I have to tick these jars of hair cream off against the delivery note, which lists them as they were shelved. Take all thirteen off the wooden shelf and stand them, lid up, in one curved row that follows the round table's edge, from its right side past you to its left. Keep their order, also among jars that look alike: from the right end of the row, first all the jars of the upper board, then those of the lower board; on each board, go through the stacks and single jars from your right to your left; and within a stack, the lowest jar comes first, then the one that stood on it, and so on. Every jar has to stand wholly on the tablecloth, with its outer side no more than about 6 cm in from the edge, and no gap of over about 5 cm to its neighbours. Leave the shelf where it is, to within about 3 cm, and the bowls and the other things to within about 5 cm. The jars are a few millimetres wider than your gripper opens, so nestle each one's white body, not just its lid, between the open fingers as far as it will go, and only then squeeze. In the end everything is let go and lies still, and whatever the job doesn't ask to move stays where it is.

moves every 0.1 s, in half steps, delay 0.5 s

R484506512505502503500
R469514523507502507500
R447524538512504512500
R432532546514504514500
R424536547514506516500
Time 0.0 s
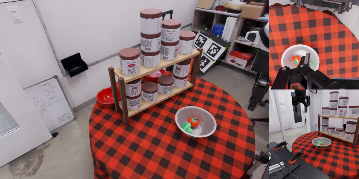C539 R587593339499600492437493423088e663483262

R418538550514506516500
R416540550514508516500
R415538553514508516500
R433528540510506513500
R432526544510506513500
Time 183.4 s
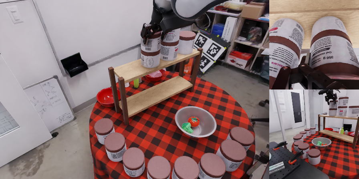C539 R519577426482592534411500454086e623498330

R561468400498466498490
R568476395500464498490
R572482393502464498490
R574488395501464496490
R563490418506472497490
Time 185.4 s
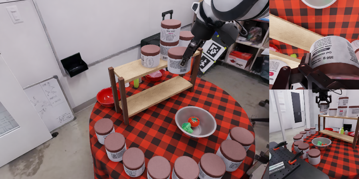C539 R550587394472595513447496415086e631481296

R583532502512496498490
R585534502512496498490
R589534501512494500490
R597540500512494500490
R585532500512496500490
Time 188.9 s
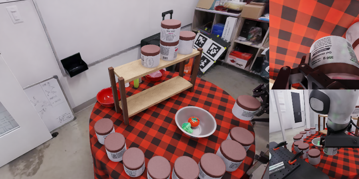C539 R631649383461592506480498402086e653492324

R512540500
R512530500
R514520500
R514512498
R514508496e548518497
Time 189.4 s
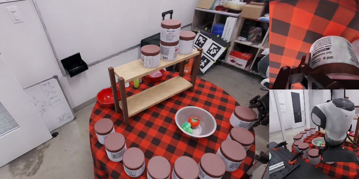C539 R632664382461592506480498402086e660502335

R514508496e552520497
R513508494
R515510494
R515504494
R514498496
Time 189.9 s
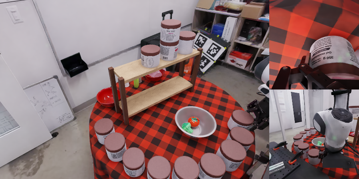C539 R632670382461592507480499402086e665508340

R514494496
R513494494
R515494494
R515494494
R513494492
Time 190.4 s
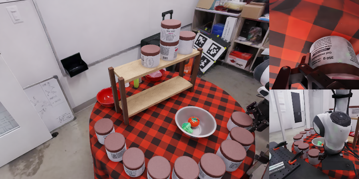C539 R632672382460592508478499402086e670512341

R511494490
R507494489
R501494490
R497496494
R497496496
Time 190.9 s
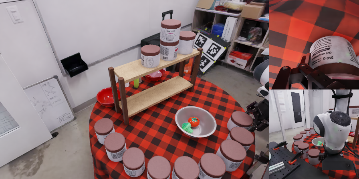C539 R633672382461592509478500402086e671512341

R498496500
R500496500
R502496502
R502496502
R502496502500500498514
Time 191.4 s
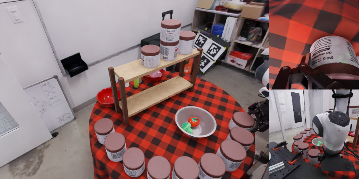C539 R633672381462592509479500402086e672512340

R502496500
hold
R502498498
R499502494e510504499
R499506494e516508498
R513496492
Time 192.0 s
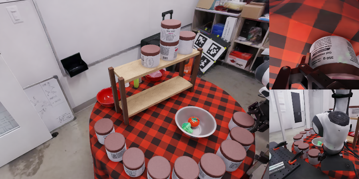C539 R633672381462592509479501402088e672512340

R529484492
R543450490
R553418488
R551382489
R547356487
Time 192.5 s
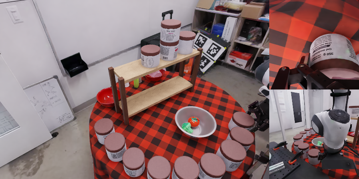C539 R633671381463592508480501402088e671509338

R517352490
R486358490497500496500
R451386495497500492500
R429414500497500490500
R416434504497502490500
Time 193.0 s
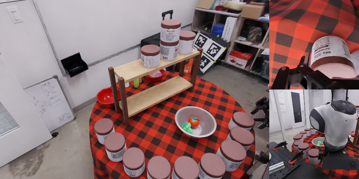C539 R641660381462592509479501402088e666500329

R434458503497502494500
R436464507497502494500
R435466513497502494500
R426464519497502492500
R438470517
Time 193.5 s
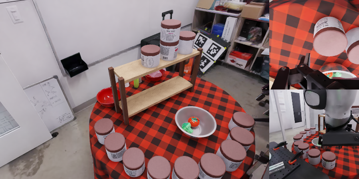C539 R634639382466594509478501402088e651486313

R432466520499502496500
R429462524499502496500
R419458528499504494500
R433466528
R427462529498504498500
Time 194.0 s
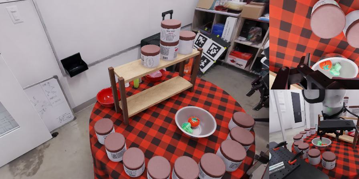C539 R621634382470595507478500403088e644483307

R425462529498506498500
R416456532497506496500
R429464528
R425462527498506498500
R423460527496510499500
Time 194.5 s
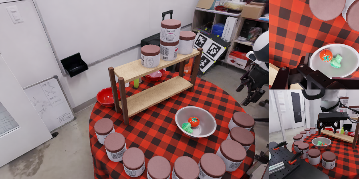C539 R608627385475597507476501403088e639482303

R413456530496512499500
R429462526496508501500
R425460527498510500500
R423458527498512500500
R413454530498516500500
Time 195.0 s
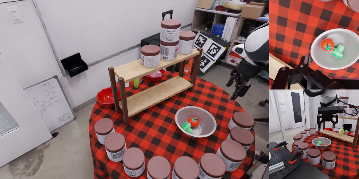C539 R595621387479597508472501404088e637481301

R429462526496512501500
R425462527496514501500
R423460529496518503500
R412456533496522503500
R425466529496516503500
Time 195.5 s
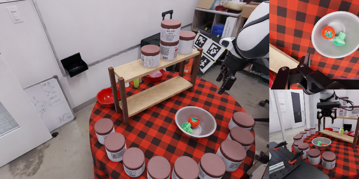C539 R584615390481598509466502406088e635481300

R407458531495524505500
R390448536495534507500
R374440540497544508500
R368436541497548508500
R374438540497552508500
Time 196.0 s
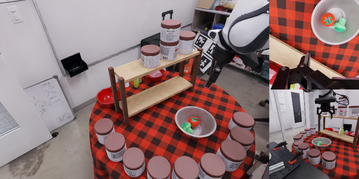C539 R572607392484598512456503410088e634481300

R383440541497554508500
R393448545499552510500
R400454547499548510500
R419470544499538508500
R426482551501532508500
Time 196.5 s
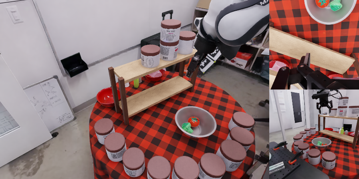C539 R553596395485597518434504425088e631482302

R433494554503528508500
R437500555503524508500
R447506550501518506500
R456512549501512506500
R467518549503508506500
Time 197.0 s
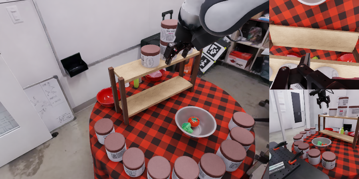C539 R537585399486596526416503446088e629484306

R474522546503504506500
R474522544503502506500
R473522540503500506500
R471520540503500506500
R471520540505500507500
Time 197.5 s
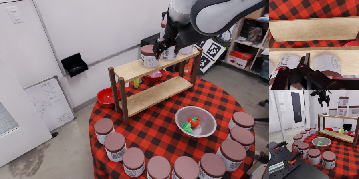C539 R530584404486594532410502456088e626486312

R473520536503500508500e480520531
R476518532
R479516525
R481514521
R481512521
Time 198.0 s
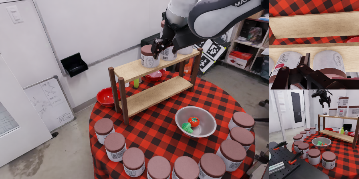C539 R529585408486593535410502457088e625488314

R483512521
R484512518
R488512514
R491508507
R494502501
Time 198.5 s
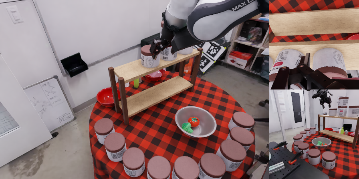C539 R528586409485592536410502457088e624489315

R498496498
R501494496
R503496495
R505498495
R508498497
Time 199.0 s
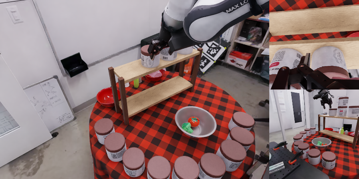C539 R526588412483592535410500457088e623490318

R508498497
R508498497
R508498497
R508498497
R507498495
R505498495
R505500495
R505502495
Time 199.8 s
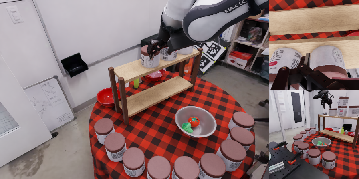C539 R525588412483592535410500457088e623491318

R506502497
R504502497
hold
hold
hold
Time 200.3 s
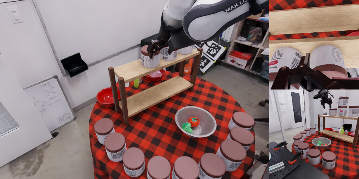C539 R525587412483592535410500457088e623490318

hold
R495510511
R491520521
R483538537
R473552548
R467550549
R458544557
R456536557
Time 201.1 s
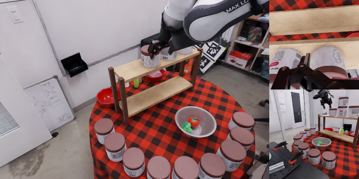C539 R526588412483592535410500457088e623491319

R455528555
R459524550
R462520546
R465516541
R467512541
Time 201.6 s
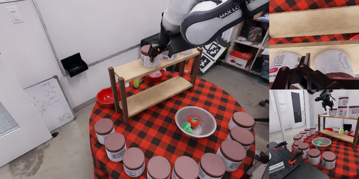C539 R526594417484593533409500458088e621494323

R469510539
R471510538
R475512534
R478512529
R481514525
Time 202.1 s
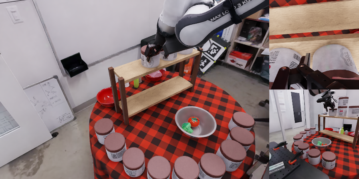C539 R523596422482592534409498458088e619498328

R483512521503500495500
R484512518503500495500
R484512518503498495500
R484510516
R488508514
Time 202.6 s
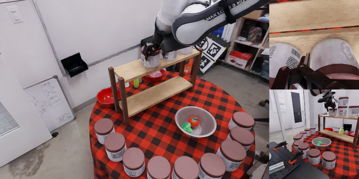C539 R521596424482592534410498457088e618500330

R493504509
R499500504
hold
R504496497
R504496497
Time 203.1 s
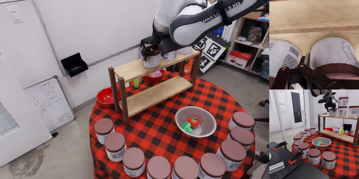C539 R519598426484592535410501456088e616502331

R504496497
R504496497
R504496497
R504496497
R504496497
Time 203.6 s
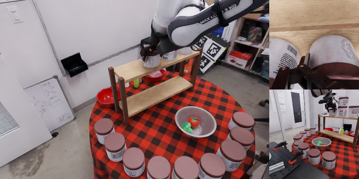C539 R519598427484592535410500456088e616503332

R504496497
R504496497
R504496497
R504498497
R504500497
R503500495
R503502495
R503502495
R503502495
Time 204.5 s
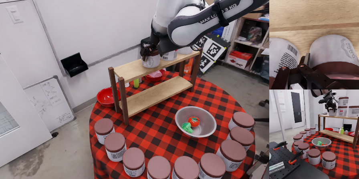C539 R519597427484592535410500457088e616503332

R504504497
R502504498
hold
hold
hold
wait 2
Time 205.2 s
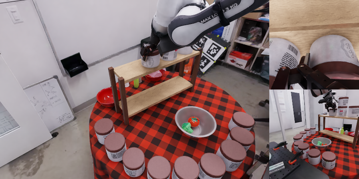C539 R519597427484592535410501457088e616502332

R498498502500500502460
R498498502500500502460
R498500502500500502460
R498500502500500502460
R498482500500500502460
R500464498
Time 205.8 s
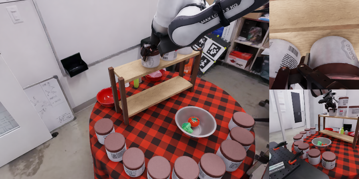C539 R519598426484592535410501457086e616502332

R509456480500496502490
R517450461500490502490
R529456435500484500490
R539464416500478500490
R541472407500474502490
R549478404500472502490
